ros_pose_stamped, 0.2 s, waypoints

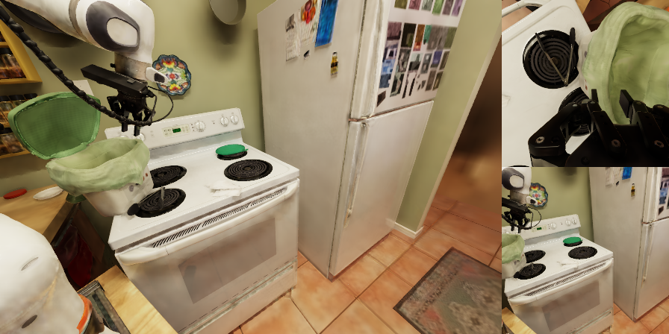R 336 261 289, -22 37 -90, -46 78 43, 36. Camera 86 -404 392, 72 54 -42, 56 -82 -9
pose: {position: {x: 0.3363, y: 0.2612, z: 0.2886}, orientation: {x: 0.258, y: -0.941, z: -0.211, w: 0.058}}
gripper: {position: 0.0362}

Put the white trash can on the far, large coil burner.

pose: {position: {x: 0.3252, y: 0.2847, z: 0.2635}, orientation: {x: 0.264, y: -0.947, z: -0.178, w: 0.029}}
gripper: {position: 0.0775}
